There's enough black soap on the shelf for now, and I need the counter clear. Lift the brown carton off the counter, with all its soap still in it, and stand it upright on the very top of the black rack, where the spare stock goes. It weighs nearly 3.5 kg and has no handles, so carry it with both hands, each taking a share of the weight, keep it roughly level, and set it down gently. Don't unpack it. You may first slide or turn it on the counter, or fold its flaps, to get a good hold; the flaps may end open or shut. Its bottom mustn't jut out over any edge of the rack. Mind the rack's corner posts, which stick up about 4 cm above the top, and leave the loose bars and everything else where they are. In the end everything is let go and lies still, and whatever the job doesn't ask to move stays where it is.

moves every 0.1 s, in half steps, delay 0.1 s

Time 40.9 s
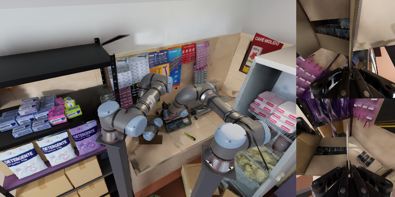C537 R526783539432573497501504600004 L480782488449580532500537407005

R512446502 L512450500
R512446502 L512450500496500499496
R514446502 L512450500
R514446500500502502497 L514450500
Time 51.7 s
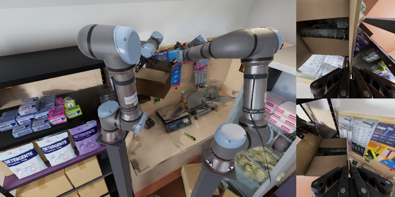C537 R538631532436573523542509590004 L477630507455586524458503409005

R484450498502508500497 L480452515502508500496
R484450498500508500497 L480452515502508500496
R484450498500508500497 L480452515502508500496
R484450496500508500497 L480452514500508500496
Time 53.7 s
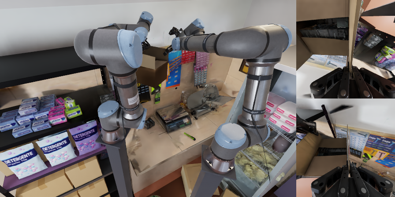C537 R529606530440573533556508582004 L464604516459586531443503418005

R482452496500508500497 L478452513500506500496
R482452496502508500497 L478452513502508500496
R480452495502508500497 L478452513502508500496
R480450495502508500497 L478450513502508500496
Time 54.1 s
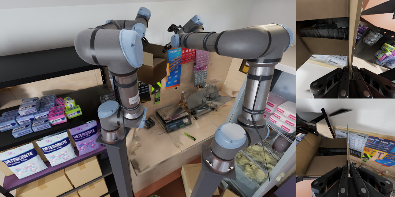C537 R527601529442573535559509580004 L462599517460586532441502419005

R480450495502508500497 L478450513502508498496
R481450493502508500497 L478450513502508498496
R481450493502508500497 L478452513502508498496
R481450493502508500497 L478452513502508500496
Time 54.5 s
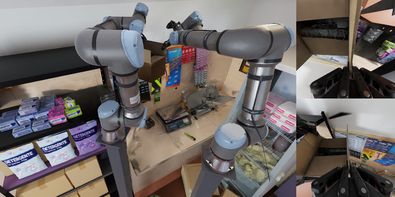C537 R524595528443573537562508578004 L459594519461586533438503421005

R481452493502506500497 L478452513502508500496
R481452493502506500497 L478452513502508500496
R479452493502508500497 L478452513502508500496
R478450495502508500497 L476452513502508500496
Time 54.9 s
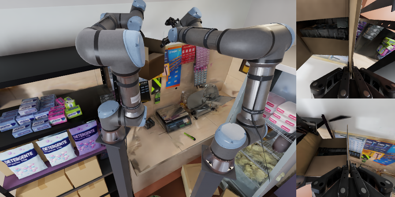C537 R522590528444573539564508576004 L456589520462586535436503423005

R478450495502508500497 L476450513502508500496
R478450495502508500497 L476450513500506500496
R479450493502508500497 L476450513500508500496
R479450493502508500497 L476452513500508498496
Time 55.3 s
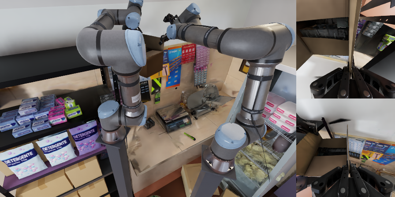C537 R520586527445573541566508575004 L454584522463586536434503425005

R479452493500508500497 L478454513502508498496
R479452493500508500497 L476454513502508498496
R479452493500508500497 L476454513502508500496
R477452493502508500497 L476454513502508500496
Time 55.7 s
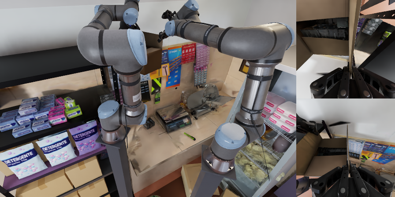C537 R517581527447573542569508572004 L451579523465586537431503428005

R477450493502508500497 L476452513502508500496
R477450493502508500497 L476454513502508500496
R477450493502508500497 L476454513502508500496
R477450491502508500497 L476454513502508498496
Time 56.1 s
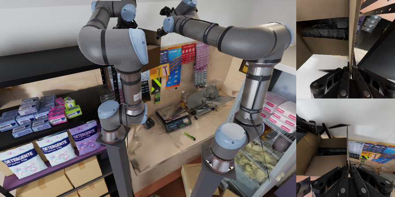C537 R514575526449573544571508570004 L448573525466586539428503430005

R477452491502508500497 L476454511500506498496
R475452491502508500497 L474454511500506498496
R475452491502508500497 L474454511500506498496
R475452491502508500497 L474454511502508500496
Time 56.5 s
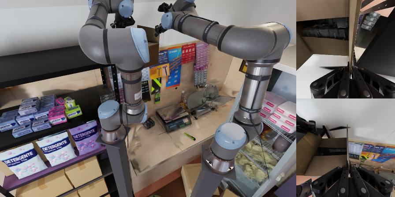C537 R511571525450573546573507568004 L445569526468586540427504432005

R475452491502508500497 L474456511502508500496
R475452491502508500497 L474456511502508500496
R475452491502508500497 L474456511502508500496
R475452491500508500497 L474454511502508498496
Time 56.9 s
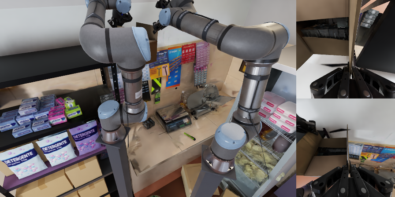C537 R508566524452573548575507565004 L442564527469586541425504434005

R475452491500508500497 L474456511502508498496
R481464493500506500497 L479464509502506498496
R486476496 L485474506
R492486499 L491484505
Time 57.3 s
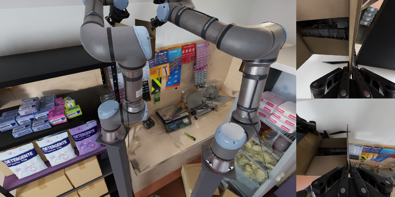C537 R505560523453573549578507563004 L439559528471586542422505437005

R496492499 L496490503
R498494500 L498494502
R500496500 L498494502
hold
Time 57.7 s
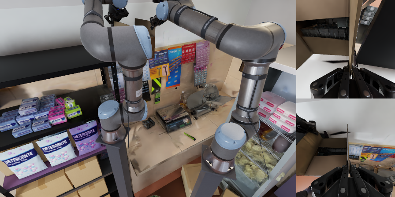C537 R504559523454573550578507562004 L439558528471586543422505438005

hold
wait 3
R494490499502502500497 L494492501
R486480496502504500497 L488482502500504500496
R481472493 L481474506
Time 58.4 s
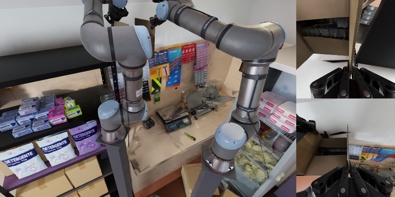C537 R504559523454573550578507562004 L438557529471586543422505438005

R477466493500506500497 L479470505500506500496
R475464491500506500497 L477466505500508500496
R473464490498508500497 L475464507500508500496
R473464490498508500497 L473464507500508498496
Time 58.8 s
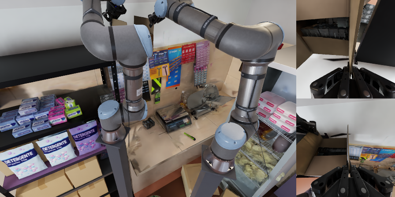C537 R502555522455573551579507560004 L436554529472586544421505439005

R473466490498508500497 L475464507500508498496
R473466490500508500497 L475464505500508498496
R471466490500508500497 L473464505500506498496
R471466490500508500497 L473464505500506498496
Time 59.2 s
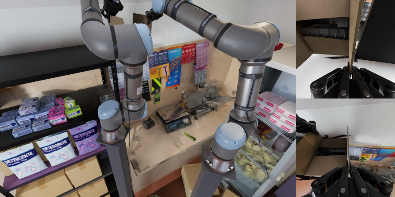C537 R498550520456573553581507558004 L433549530475586545419506442005

R471468490500506500497 L473466505500506498496
R471468490500506500497 L473466505502506498496
R469468490500506500497 L471466504502508498496
R469468490498506500497 L471466502502508498496
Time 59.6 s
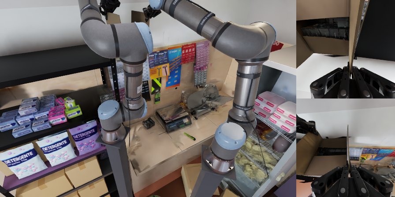C537 R495546519458573554583507555004 L429545531476586546417507444005

R469468490498508500497 L471468502500508498496
R467470488498508500497 L471470502500508498496
R467472488498508500497 L469470502500508498496
R465472487500508500497 L468470500500506498496
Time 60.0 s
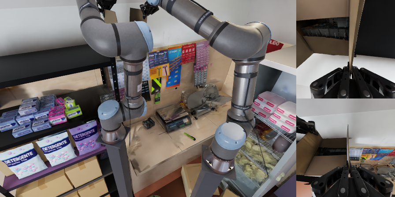C537 R491542518459573555585508553004 L426541531478585547416508447005

R465474487500506500497 L470472500502506498496
R464476485500506500497 L468474500503506496496
R464476485500506500497 L466476500503506496496
R462478485500506500497 L466476498503508496496
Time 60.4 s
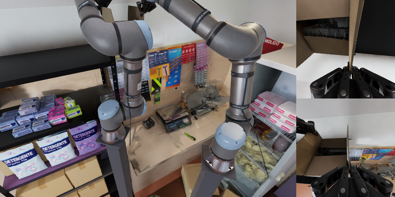C537 R487538516461573556586508551004 L422537531480585548414509449005

R462480485498506500497 L466478498501506496496
R462482483498506500497 L464480495501506496496
R460482483498506500497 L464482495501506496496
R458484480498506502497 L463482493503506496496
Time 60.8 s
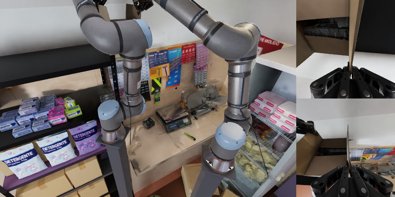C537 R483536514462573557587508549004 L418535531482585549413510451005

R460486481500506502497 L463484493503506496496
R458490480 L461488491503506496496
R458492480500506500497 L461490489503506494496
R456494480 L459492489503506494496
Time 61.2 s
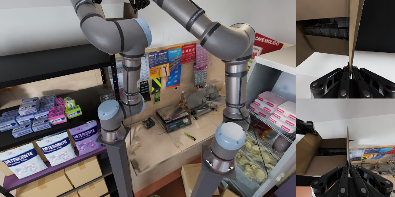C537 R478534512462573557588509547004 L413533530485585550412512453005

R458496480498504500497 L461494489503506494496
R458498478 L461498487503504494496
R458502478498504502497 L460500485503504494496
R457504476 L460502483503504494496
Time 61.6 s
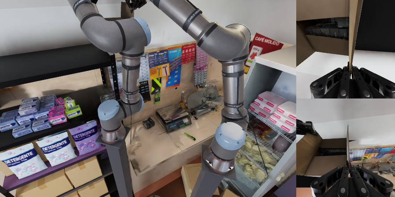C537 R473533510463573558589509545004 L408532528488585551412514455005

R459506476 L460502483503504494496
R459506476 L460504481503502494496
R459506476500504502497 L460504481503502494496
R459506476 L458506480503502494496
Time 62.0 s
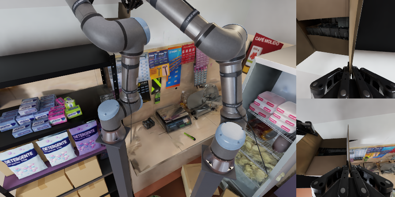C537 R467534506463573558589510544004 L402532526490585553412517457005

R460506479 L460506481503502494496
R458506478 L460506481503504492496
R458506478500504500497 L460506481503504492496
R458506478 L460506481503504492496
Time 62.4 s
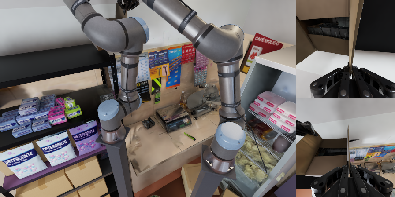C537 R462534504463572558590511543004 L397533523493584553412520457005

R458508478498504500497 L460506483503504494496
R458508478 L460506483503504494496
R459508476498504502497 L460506483503504494496
R457508476 L460504483503502492496
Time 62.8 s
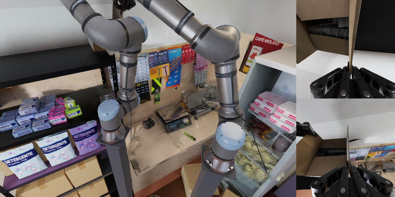C537 R458535501464573558590511542004 L392534521496584554412522459005

R459506476 L460504483503502492496
R459506476 L460504483505502493496
R459506476500502502497 L460504483505504493496
R457506476 L460504483505504495496
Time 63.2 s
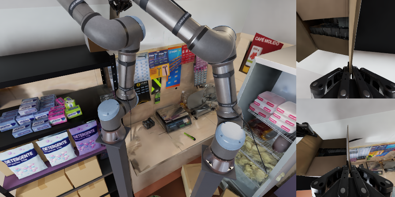C537 R453535498464573559590512541004 L387534519498583555412525460005

R459506476500504502497 L460504485503504494496
R458506478 L460504485503504494496
R459506476 L460504485503502492496
R457506476 L460504483503502492496
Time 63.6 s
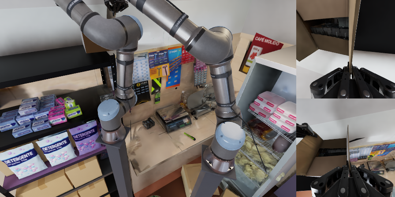C537 R448535495464572559591513540004 L382535516501583556412527461005

R458506478498504500497 L460504483503502492496
R458506478 L460504483503504492496
R459506476 L460504483503504492496
R457506476498504502497 L460504483503504492496
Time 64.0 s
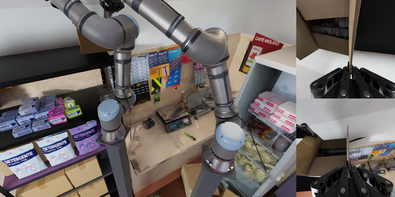C537 R443536493464572559591514539004 L377535514503582557412530462005

R458506478 L460502485505504495496
R458506478 L460502485505502495496
R458504478 L460502485505502495496
R457504476 L460502485503502492496
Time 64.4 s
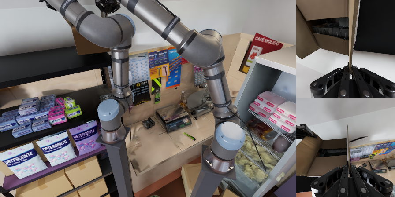C537 R438536490464572559591515538004 L372536512506581558413532464005

R459504476500502502497 L462502485503504492496
R459506476 L462504485503504492496
R462508479 L464506485503504492496
R464510479500504500497 L466506485503502494496
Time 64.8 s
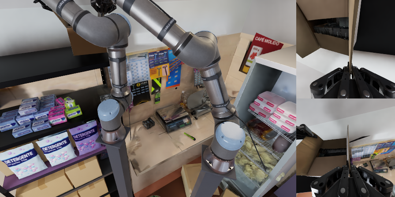C537 R434536487464572559592515537004 L367536510508581558413534465005

R466510481 L469506488503502494496
R470510484 L471506488503502494496
R476508487 L479506493
R479510489 L481508493
